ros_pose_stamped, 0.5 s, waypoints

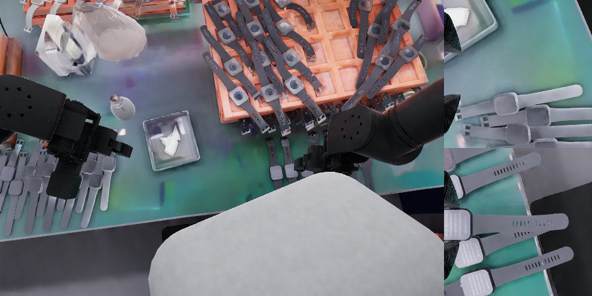R 264 -230 54, 1 0 -100, 30 95 1, 38. L 374 276 135, 7 0 -100, 39 92 3, 46. Camera 150 30 886, 25 -3 -97, -14 -99 0
right_pose: {position: {x: 0.2636, y: -0.2304, z: 0.0544}, orientation: {x: 0.153, y: 0.988, z: 0.002, w: 0.003}}
right_gripper: {position: 0.0378}
left_pose: {position: {x: 0.3742, y: 0.2757, z: 0.1348}, orientation: {x: 0.200, y: 0.979, z: 0.009, w: 0.035}}
left_gripper: {position: 0.0459}

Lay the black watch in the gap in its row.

right_pose: {position: {x: 0.2632, y: -0.2383, z: 0.0510}, orientation: {x: 0.080, y: 0.997, z: -0.001, w: 0.001}}
right_gripper: {position: 0.0201}
left_pose: {position: {x: 0.3743, y: 0.2757, z: 0.1347}, orientation: {x: 0.198, y: 0.980, z: 0.009, w: 0.032}}
